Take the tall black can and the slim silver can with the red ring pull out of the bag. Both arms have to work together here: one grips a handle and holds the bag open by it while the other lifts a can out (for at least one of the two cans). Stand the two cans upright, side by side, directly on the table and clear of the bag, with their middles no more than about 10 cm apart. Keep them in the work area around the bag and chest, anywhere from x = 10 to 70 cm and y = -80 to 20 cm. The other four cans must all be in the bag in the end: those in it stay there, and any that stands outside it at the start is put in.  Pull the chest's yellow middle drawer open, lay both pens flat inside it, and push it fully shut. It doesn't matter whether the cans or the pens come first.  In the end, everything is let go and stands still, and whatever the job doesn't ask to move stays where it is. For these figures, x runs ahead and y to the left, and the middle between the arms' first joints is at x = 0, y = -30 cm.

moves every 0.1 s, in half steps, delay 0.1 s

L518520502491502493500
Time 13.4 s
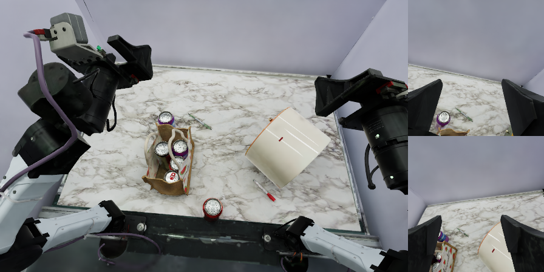C561 R565576321499497600597525502091 L460583351512488598592465484090

L535542507485504487500
L555562509478506482495
L565576511472506481495
L567576511472506479500
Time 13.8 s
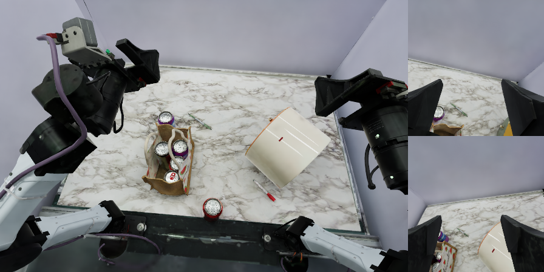C561 R565576321499497600597525502091 L466588352515493599590460484088

L563572510472506479495
L561572508474506479495
L563570508474506479500
L547550505480504482500
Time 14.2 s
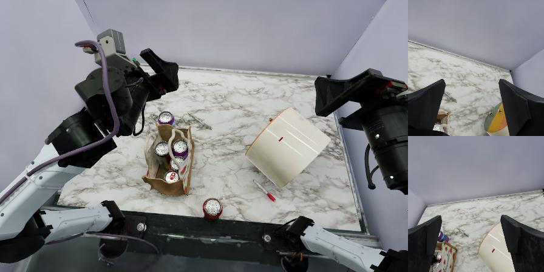C561 R565576321499497600597525502091 L476600353520506598586451486082

L549550505480504482495
L553552505480506482495
L565562504476508480500
L553550505480508486500
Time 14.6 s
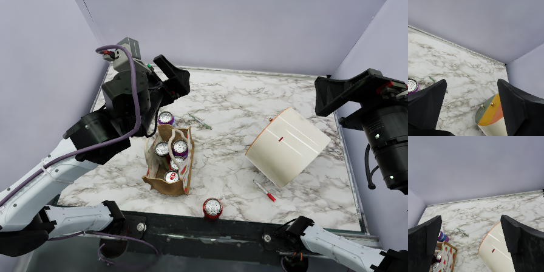C561 R565576321499497600597525502091 L483608354522514597582444490078

L557554504478508486495
L559554502478510482495
L570560501476510480500
L556550500480510484500
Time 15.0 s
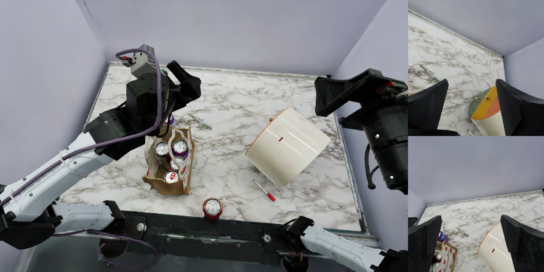C561 R565576321499497600597525502091 L491616355525522594579439493073

L560552500480510484494
L560552500480510482494
L571556503478510480500
L559544502482508484500
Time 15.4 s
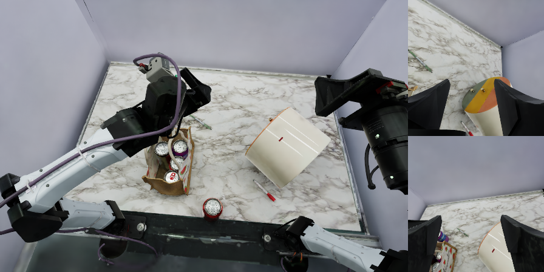C561 R565576321499497600597525502091 L499625356530531590575434497068

L563544504482510482495
L565540504482510478495
L575544505479510474500
L563536504484508480500
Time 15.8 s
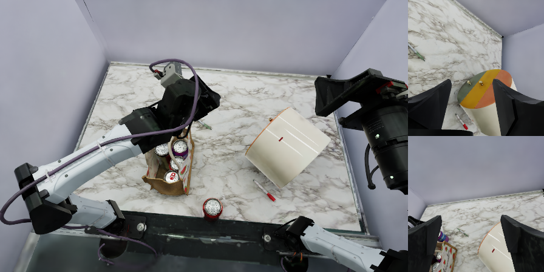C561 R565576321499497600597525502091 L507634356535539585572431502063

L565540504482508480495
L567536503481508476495
L577542506479510474500
L563530506486508477500
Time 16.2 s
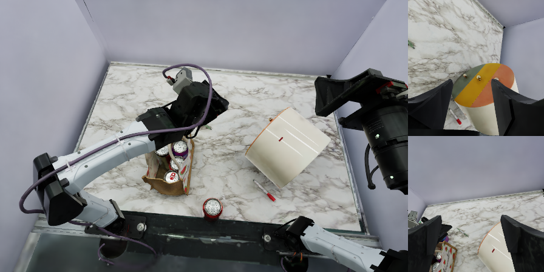C561 R565576321499497600597525502091 L515644357540546580568427508059

L565530506484508478494
L567526505483508476494
L577534506481510474500
L565524508486508477500
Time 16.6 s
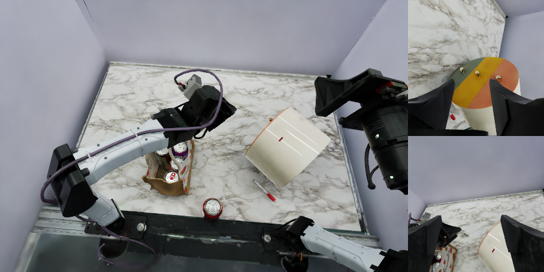C561 R565576321499497600597525502091 L523653357545552573565425514054

L567518507485508475495
L571510509485508471495
L582516512483508470500
L569506511487508473500
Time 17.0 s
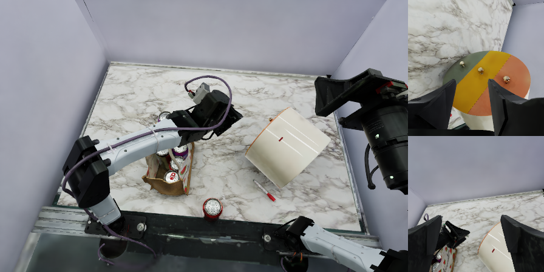C561 R565576321499497600597525502091 L531664357549557565562424520049

L569506511487508473495
L574500513487508471495
L580502516487508469500
L568498517489506473500
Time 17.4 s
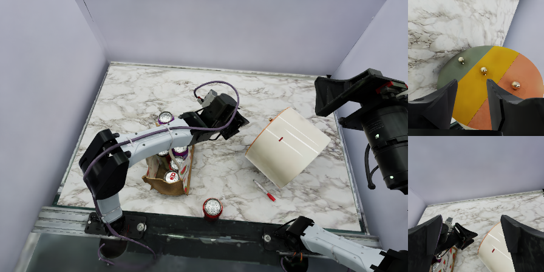C561 R565576321499497600597525502091 L539672357555561557558423527045

L558500516490504477492
L550488517494504479492
L550480521498502478494
L544482522498502480500
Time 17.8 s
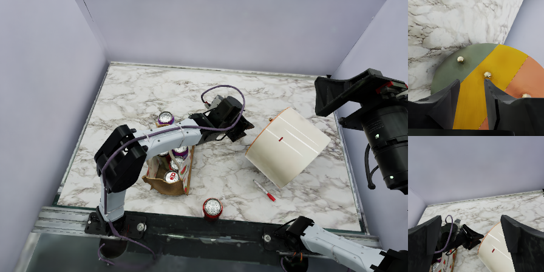C561 R565576321499497600597525502091 L545679357558563551555423532037

L538482520498502484500
L534478519498502484500
L532474519500502484500
L528476519501500486500
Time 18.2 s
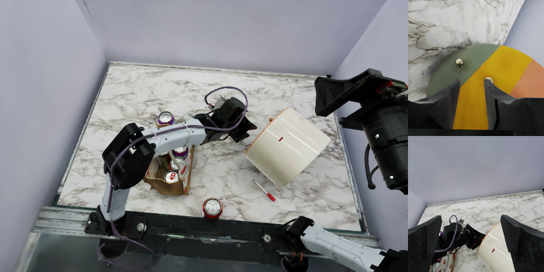C561 R565576321499497600597525502091 L548683358560564549554423534037

L528478521501500486500
L528478521503500486500
L524474520503500486500
L522470520505500485500
